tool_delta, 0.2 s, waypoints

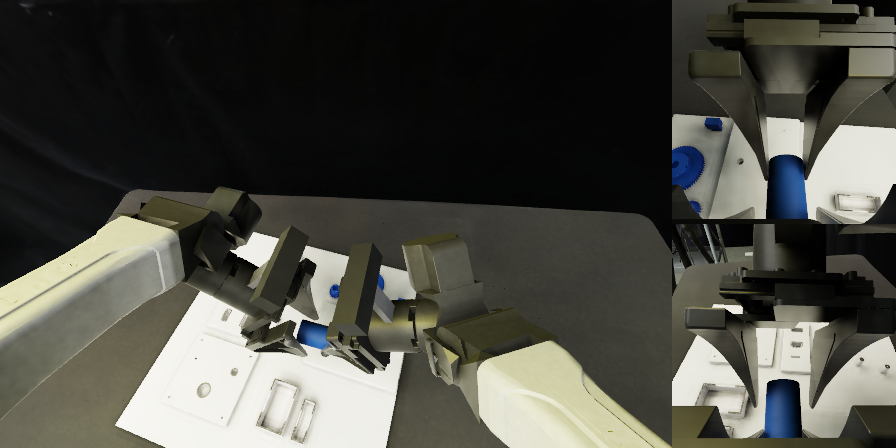R -15 469 170, -84 50 21, 24 0 97, 29. L -58 475 182, 77 60 -22, -25 -3 -97, 53. Camera 569, -2 78 63, 100 3 0

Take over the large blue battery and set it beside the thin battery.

R500500500500500500471 L508501496502500501499
